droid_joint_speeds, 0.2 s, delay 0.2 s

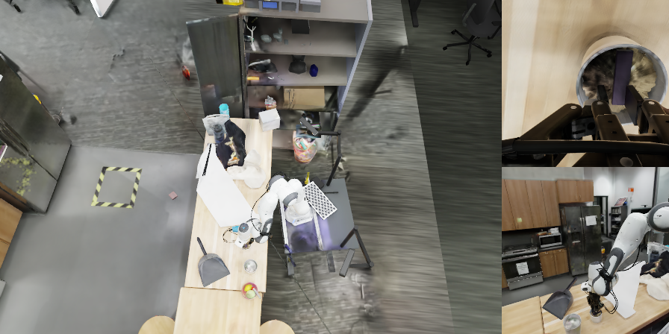R joints 18 10 9 -147 6 160 -74, 401 218 62, -1 8 -100, -100 -8 0, 23. Camera 425 956 2787, -5 -46 -89, -99 11 -1

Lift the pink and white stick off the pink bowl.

[-0.01, -0.21, 0.02, -0.02, 0.03, -0.19, -0.01, 0.73]
